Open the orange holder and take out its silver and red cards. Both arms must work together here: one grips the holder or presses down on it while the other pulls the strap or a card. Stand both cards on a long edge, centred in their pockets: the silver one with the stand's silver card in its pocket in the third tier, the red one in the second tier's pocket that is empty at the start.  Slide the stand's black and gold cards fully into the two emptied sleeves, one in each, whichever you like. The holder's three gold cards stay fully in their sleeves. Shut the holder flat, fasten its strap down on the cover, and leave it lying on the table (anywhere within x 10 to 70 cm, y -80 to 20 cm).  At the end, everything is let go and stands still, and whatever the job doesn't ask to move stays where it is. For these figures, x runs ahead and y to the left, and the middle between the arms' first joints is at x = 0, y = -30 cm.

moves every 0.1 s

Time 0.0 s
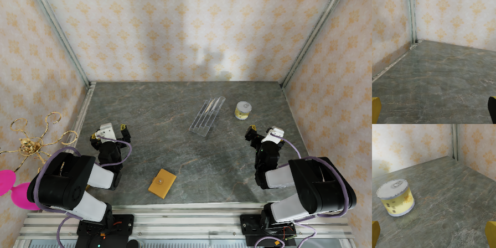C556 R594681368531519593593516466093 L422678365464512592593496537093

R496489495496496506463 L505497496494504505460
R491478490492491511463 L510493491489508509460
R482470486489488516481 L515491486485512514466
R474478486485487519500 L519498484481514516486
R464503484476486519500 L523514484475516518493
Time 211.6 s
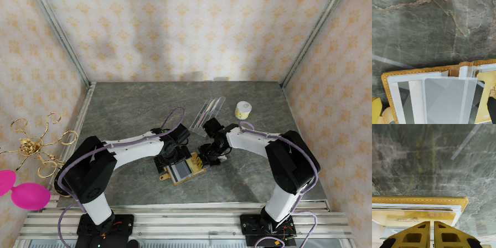C556 R519703332453586479543502410000 L495703335516598508588482544092

R518511490497500493500
R518511489497500493500
R518511489497500493500
R518511490497500493500 L501499501
R518511490497500493500 L503499502
R518511489497500493500 L504500502
R518511489497500493500 L503501501
R518511490497500493500 L503501501
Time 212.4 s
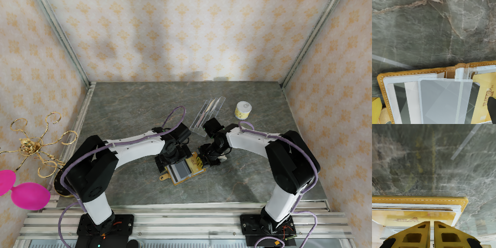C556 R519703332453585479543502410000 L496703336516598508588482545092

R518511489497500493500 L504501501
R518511489497500493500 L505500502
R518511490497500493500 L507500502
R518511489497500493500 L507500502
R518511489497500493500 L506500502
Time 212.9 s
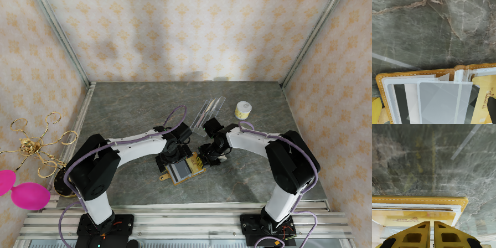C556 R519703332453585479543502410000 L496703336515599507587484546092

R518511490497500493500 L505499501
R518511490497500493500 L505499501
R518511489497500493500 L505499501
R518511489497500493500 L505500501
R518511489497500493500 L505500501
R518511489497500493500 L505500501
R518511489497500493500 L504500500
R518511489497500493500 L503500500
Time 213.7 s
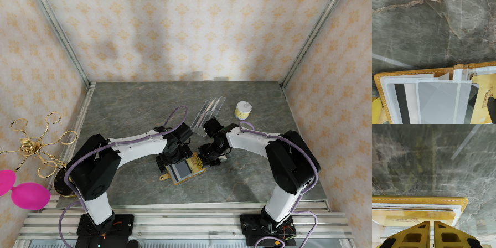C556 R519703332452585479543502410000 L496703336514599507588484545092

R518511489497500493500 L503499501
R518511489497500493500 L502500501
R518511489497500493500
R518511490497500493500
R518511490497500493500
R518511489497500493500
R518511489497500493500
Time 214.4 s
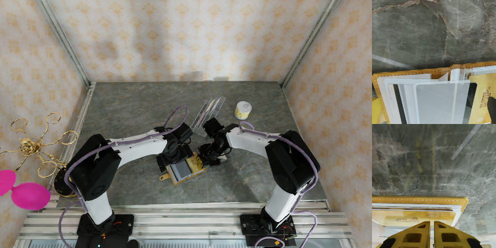C556 R519703332452585479543502410000 L497703337515599508588483545092

R518511489497500493500
R518511489497500493500
R518511489497500493500
R518511489497500493500
R518511489497500493500 L501500500
R518511489497500493500 L503500501
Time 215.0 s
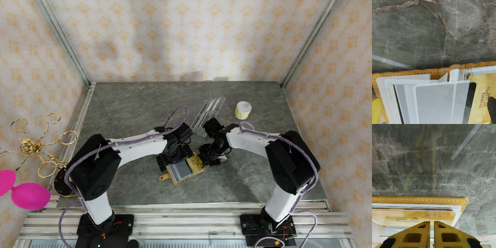C556 R519703332452585479543502410000 L497703337515599508588483545092

R518511489497500493500 L504500501
R518511489497500493500 L505500502
R518511490497500493500 L503500501
R518511489497500493500
R518511489497500493500
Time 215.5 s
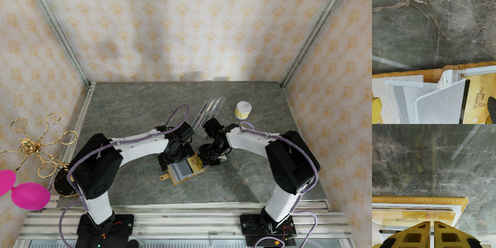C556 R519703332452585479543502410000 L498703338516598508588482545092

R518511490497500493500
R518511490497500493500
R518511490497500493500
R518511489497500493500
R518511490497500493500
R518511490497500493500
R518511489497500493500
R518511490497500493500
R511507494497500493500
R504502498497500493500
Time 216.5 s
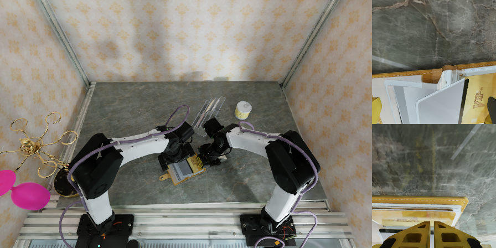C556 R519703332453585479543502410000 L499703338516598508588482545092

R508494500497500493500 L500493498502500494500
R512486502498500493500 L500486497506500488500
R525483507498500494540 L502482497508501482500
R535482512499500494540 L506477500510501478500
R545482515499500493540 L513476508512501476500
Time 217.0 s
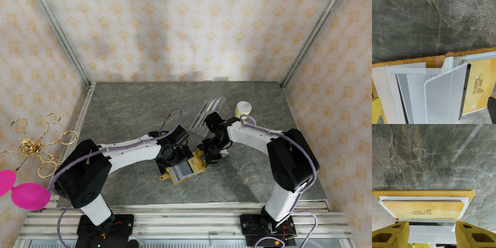C556 R522699337455587480542501409043 L499701335528595512585470543092

R549482514499499493521 L516477514514500474500
R548482512498497493513 L516478515514500474500
R548482510498496493500 L516477515514500474500
R536488502497496493500 L517472515513500477500
R525496492495496494500 L516470514511500481500
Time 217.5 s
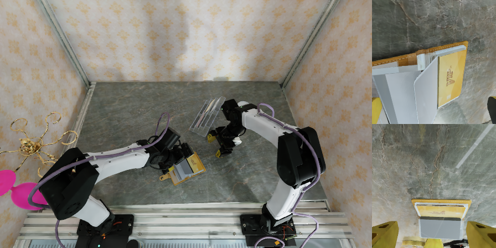C556 R535692347456588485540504409059 L503697337548584523575447539092

R516502485494496494500 L517467514509500485500
R513502486494497495500 L516465514509499486500
R512501488495498495500 L518467515508499488500
R512501489495498495500 L522466517508500489500
R510501490496498496500 L525468520508500489500
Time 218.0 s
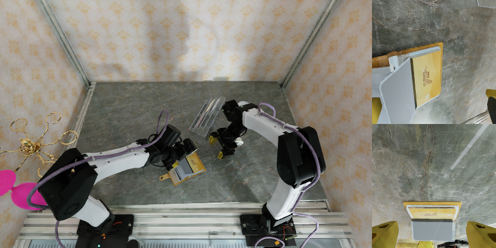C556 R537693345459589480543500410059 L508691341555579527570439537092

R507500493497499497500 L527475519508500490500
R504500497 L525487515506501492500
R503499499 L522493512505501494500
L519491513505500494500
L516487513506500494500
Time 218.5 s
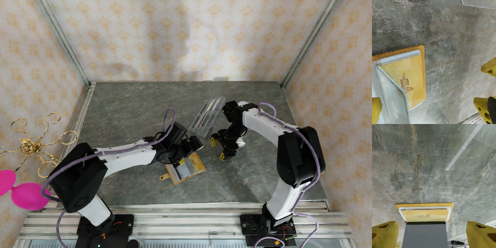C556 R538693343461590478544497410059 L514692343557577527568437537092

L515486513506500494500
L514487513506500494500
L514490512506500495500
L513491512505500495500
L513490511505500495500
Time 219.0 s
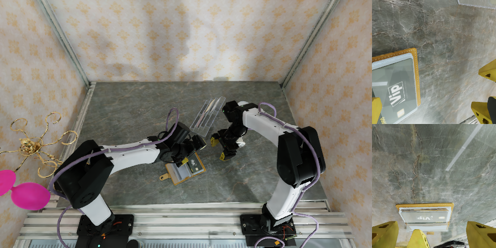C556 R538693343461590478544497410059 L517693345558577527568436536092

L510488511506499495500
L508487509506500495500
L507487509506500496500
L506488509505500496500
L506488509505500496500
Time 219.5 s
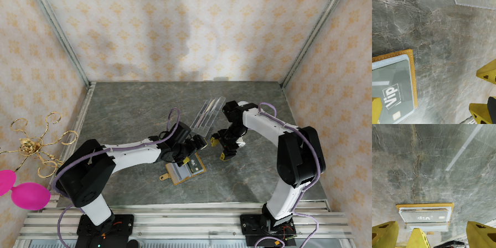C556 R538693343461590478544497410059 L518693345559576528567435536092

L506488509505499496500
L505489508505499496500
L503491506504499497500
L502493504503500498500
L500496502
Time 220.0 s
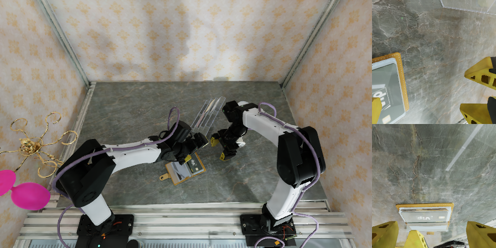C556 R538693343461590478544497410059 L520691347562573530565431534092

L499497501
L499498500
L498498500
L498498500
L498499500
L498499500
L498499500
L498499500
L498499500
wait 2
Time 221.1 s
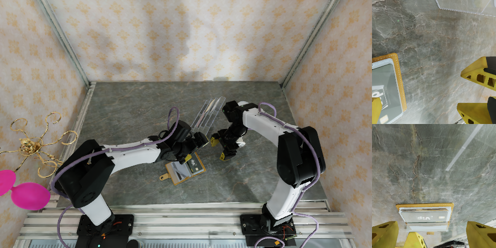C556 R538693343461590478544497410059 L520690348562572531564431533092

L499502499
L499502499
L499502499
L499502499
R499500501500500500534 L493502495504506504460
R499500500500500500534 L487502492510511506460
R499500500500500500517 L481502488514516508460
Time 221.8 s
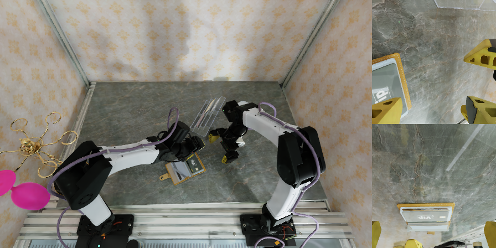C556 R538692344461590478544497410092 L518690346562572531568431525048

L480502486516518509460
L480502488517519509460
L480503489518520510475
L481504488518520510494
L481504488518521510500
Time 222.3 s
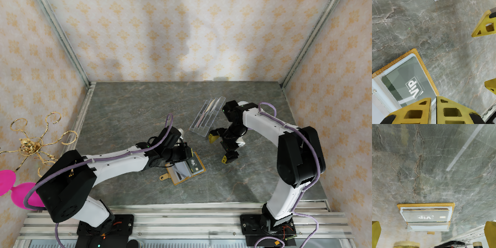C556 R538692344461590479544498410092 L511689341561572533577437493000

L481505487517521510500
L481505487517521510500
R490503496 L482507486517521510500
R480505493 L482508485517521510500
R472507490500499499500 L482509484517521510500
